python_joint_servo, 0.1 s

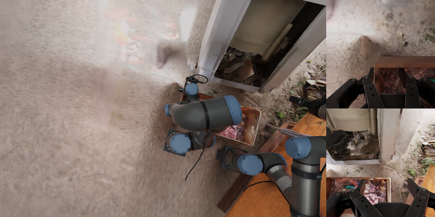R joints -72 -53 -113 -77 81 14, 370 -271 672, 48 -1 -87, 2 -100 2, 87. L joints -63 -105 -150 -4 85 26, 389 238 212, 21 2 -98, -1 -100 -2, 54. Camera 10 325 1456, 16 4 -99, 28 -96 1
right.servo_j([-1.253, -0.925, -1.966, -1.340, 1.416, 0.247])
right.gripper.move(0.087)
left.servo_j([-1.096, -1.831, -2.621, -0.061, 1.491, 0.461])
left.gripper.move(0.054)

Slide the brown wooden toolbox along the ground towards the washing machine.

left.servo_j([-1.079, -1.845, -2.614, -0.061, 1.480, 0.480])
